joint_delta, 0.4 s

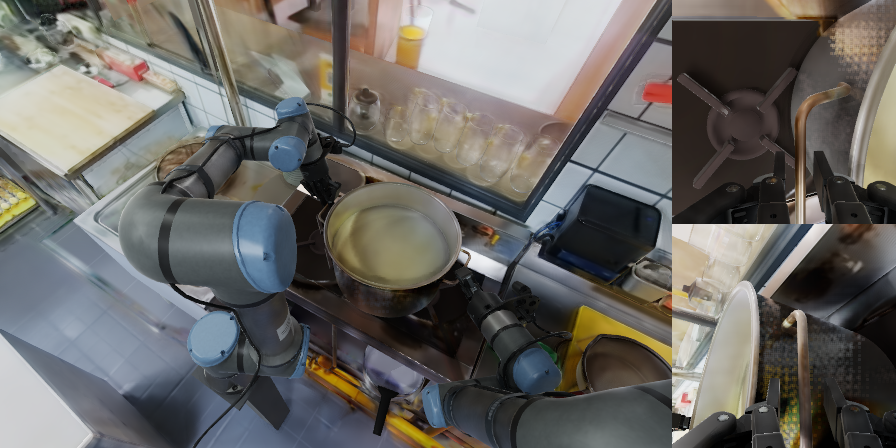R joints -50 -100 -153 49 92 65, 442 -93 205, 68 62 -40, -1 -54 -84, 31. L joints -63 -91 -112 -77 73 29, 472 311 183, -1 -33 -94, -2 -94 33, 21. Camera -88 -62 1006, 50 31 -81, 53 -85 0

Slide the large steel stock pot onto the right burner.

R500500500500500500501 L498499493510499493499
